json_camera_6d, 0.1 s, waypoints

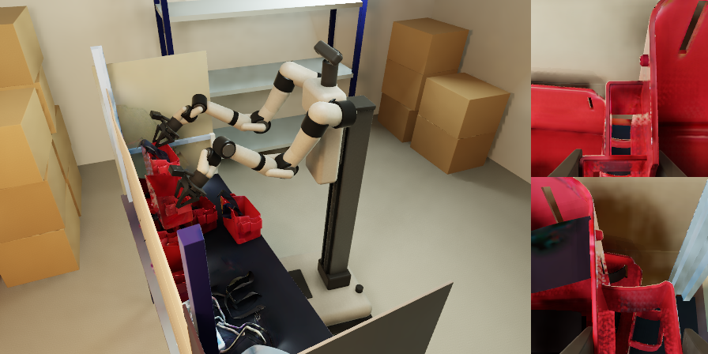R -463 -145 1669, -70 71 6, -46 -51 73, 40. L -298 87 1334, -67 74 6, -48 -49 73, 31. Base. Camera 1124, 0 -83 -56
{"right": {"position": [-0.463, -0.145, 1.669], "rotation": [-0.546, -0.487, -0.682, -0.455, -0.511, 0.729], "gripper": 0.040}, "left": {"position": [-0.298, 0.087, 1.334], "rotation": [-0.567, -0.462, -0.681, -0.476, -0.491, 0.730], "gripper": 0.031}, "base": [0.000, 0.000, 0.000]}

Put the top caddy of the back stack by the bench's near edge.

{"right": {"position": [-0.447, -0.147, 1.682], "rotation": [-0.566, -0.475, -0.674, -0.460, -0.497, 0.736], "gripper": 0.000}, "left": {"position": [-0.296, 0.088, 1.332], "rotation": [-0.573, -0.456, -0.681, -0.485, -0.482, 0.730], "gripper": 0.000}, "base": [0.000, 0.000, 0.000]}
